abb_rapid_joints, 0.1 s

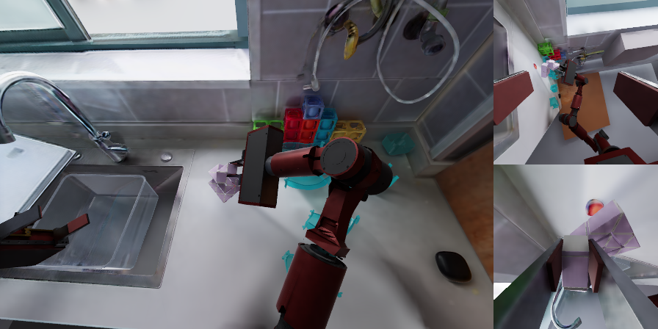R joints 150 -111 -59 -71 5 105 84, 624 -103 97, 33 63 -70, -93 10 -35, 24. L joints -99 -114 68 -131 -70 92 -29, 464 214 171, 51 -84 15, -20 5 98, 92. Camera 360 -178 542, 53 8 -84, 6 -100 -6
T_ROB_R: MoveAbsJ [149.6,-110.9,-58.8,-70.7,5.2,104.9,83.6], vmax, fine, tool0;
T_ROB_R: g_MoveTo 23.6;
T_ROB_L: MoveAbsJ [-99.3,-114.1,68.3,-130.9,-69.6,92.2,-28.9], vmax, fine, tool0;
T_ROB_L: g_MoveTo 91.5;

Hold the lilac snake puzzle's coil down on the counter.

T_ROB_R: MoveAbsJ [140.7,-115.4,-63.2,-86.3,9.2,100.3,77.6], vmax, fine, tool0;
T_ROB_R: g_MoveTo 0.5;
T_ROB_L: MoveAbsJ [-101.3,-113.6,70.3,-128.7,-70.2,94.0,-31.8], vmax, fine, tool0;
T_ROB_L: g_MoveTo 91.6;
